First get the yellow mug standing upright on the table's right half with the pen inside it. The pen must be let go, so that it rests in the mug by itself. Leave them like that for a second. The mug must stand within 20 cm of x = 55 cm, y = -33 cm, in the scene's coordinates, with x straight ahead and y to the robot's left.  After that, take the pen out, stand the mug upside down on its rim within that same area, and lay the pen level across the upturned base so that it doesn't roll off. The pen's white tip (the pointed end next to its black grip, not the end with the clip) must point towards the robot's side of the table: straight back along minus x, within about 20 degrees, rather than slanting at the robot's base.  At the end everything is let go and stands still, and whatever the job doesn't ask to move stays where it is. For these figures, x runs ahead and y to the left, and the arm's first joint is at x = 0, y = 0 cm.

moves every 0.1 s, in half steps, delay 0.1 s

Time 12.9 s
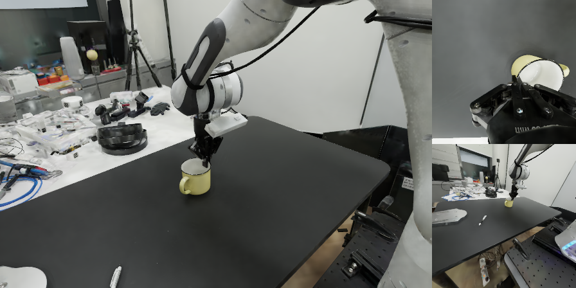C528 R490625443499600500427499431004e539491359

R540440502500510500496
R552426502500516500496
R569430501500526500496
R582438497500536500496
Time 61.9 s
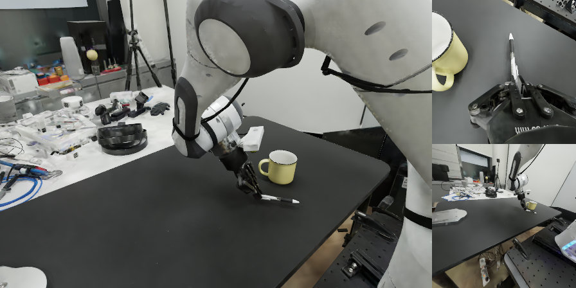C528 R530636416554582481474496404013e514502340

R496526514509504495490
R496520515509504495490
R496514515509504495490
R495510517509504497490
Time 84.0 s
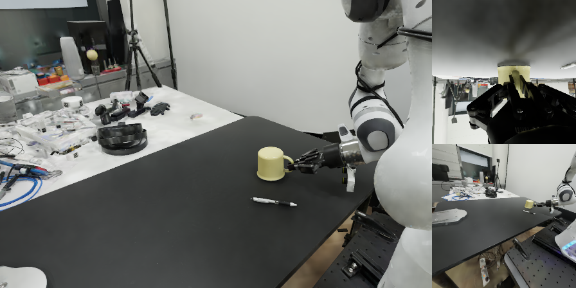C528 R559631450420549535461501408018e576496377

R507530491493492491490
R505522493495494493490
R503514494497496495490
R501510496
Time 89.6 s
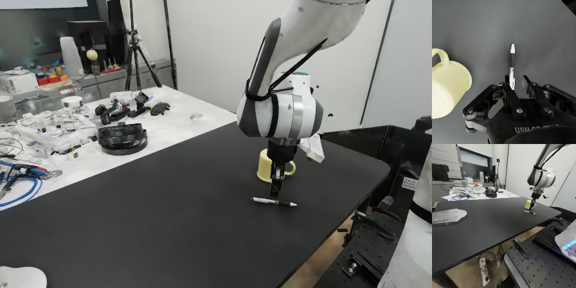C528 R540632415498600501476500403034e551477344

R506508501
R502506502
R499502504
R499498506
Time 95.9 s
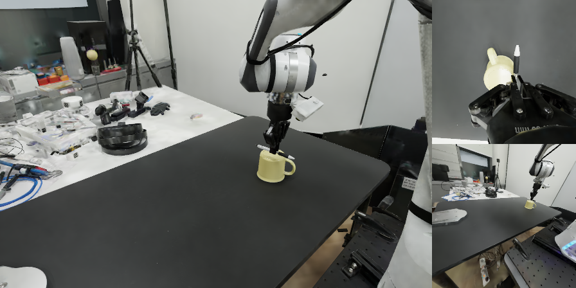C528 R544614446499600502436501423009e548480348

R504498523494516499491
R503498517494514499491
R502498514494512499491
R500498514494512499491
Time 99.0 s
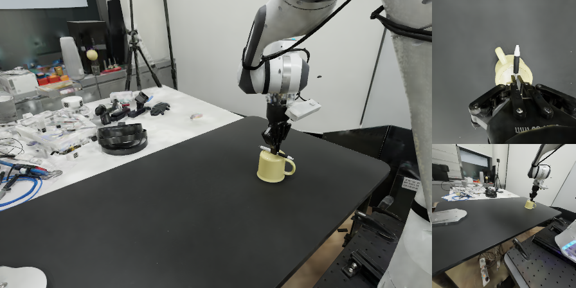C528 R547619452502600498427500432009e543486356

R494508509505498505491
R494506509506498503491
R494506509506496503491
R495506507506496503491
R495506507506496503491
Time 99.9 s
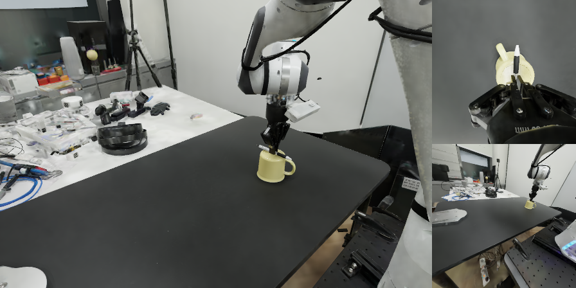C528 R546619454500600500428500431009e543487356

hold
hold
R500500500500500500525
R500500500500500500525
R500500500500500500524
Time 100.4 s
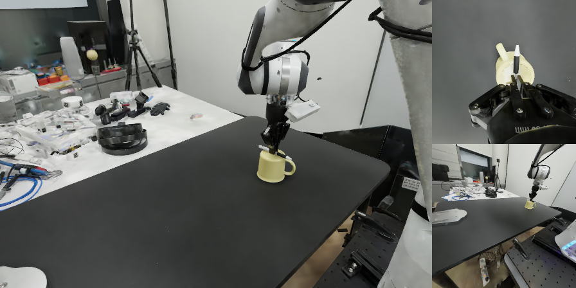C528 R546620454500600500428500431014e543487356

R500498500500500500515
R500498500500500500505
hold
hold
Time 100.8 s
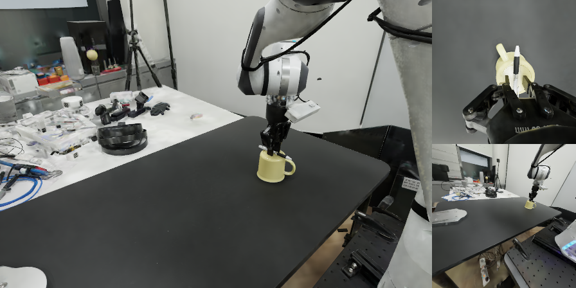C528 R546620454500600500428500431034e543487356

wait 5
R500490500
R500484498
R500464498
R501448496
R499424492
R500408486
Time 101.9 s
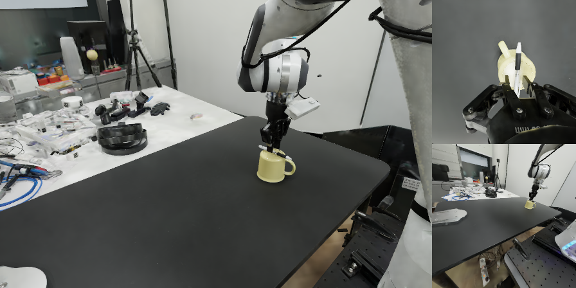C528 R546617456500600501428501431034e543486355

R501406484
R501412482
R501432480
R501448480
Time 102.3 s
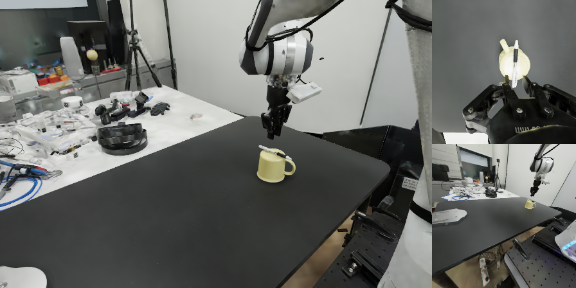C528 R546605456499600502429501430034e547482351

R503468480
R503482480496504497500
R505490483496504497500
R505492483496502497500
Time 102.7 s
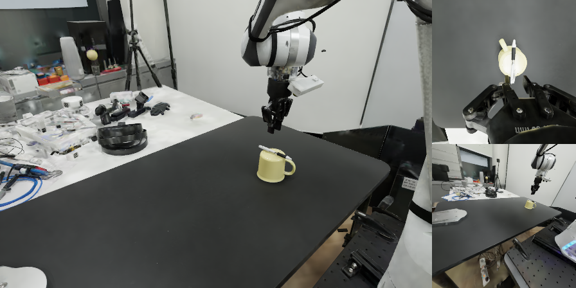C528 R545600456499600502428500430034e549480349

R505494483496502497500
R505494483496502497500
R505494483
R502494486
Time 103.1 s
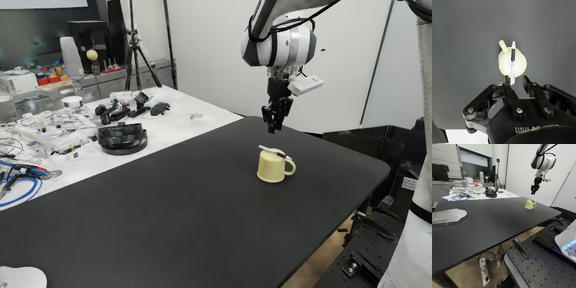C528 R546600455500600501428501431034e549479348

R502496488
R501498492
R501500496
hold
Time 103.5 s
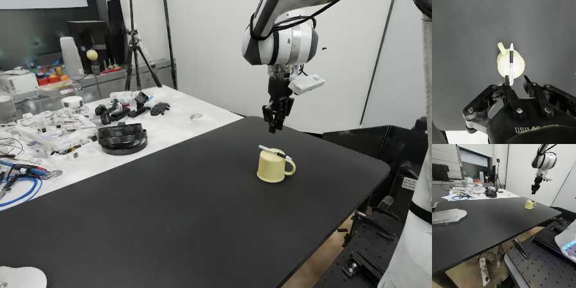C528 R546599454500600500428500431034e551479347

hold
hold
hold
hold
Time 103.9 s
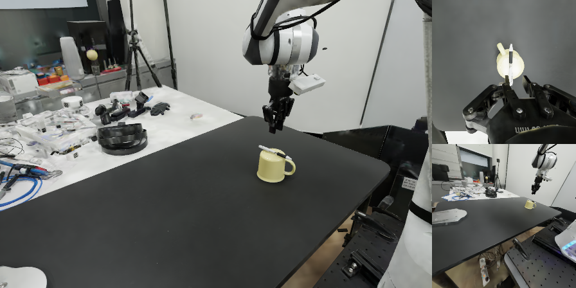C528 R546599453499600500428500431034e551478347

hold
R501502504
hold
hold
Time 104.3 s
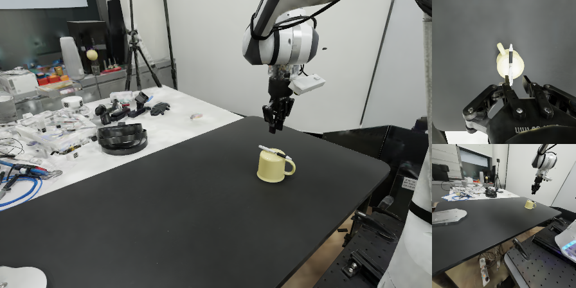C528 R546599453499600500428500431034e551478347

hold
hold
hold
hold
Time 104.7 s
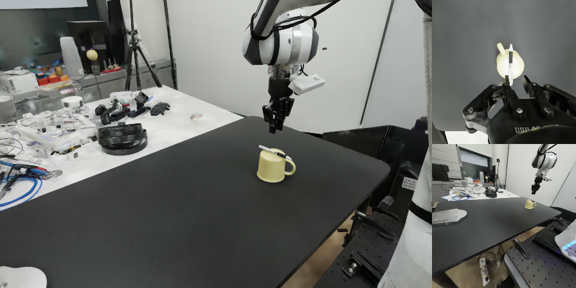C528 R546599453499600500428500431034e551478347

hold
hold
hold
hold
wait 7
done
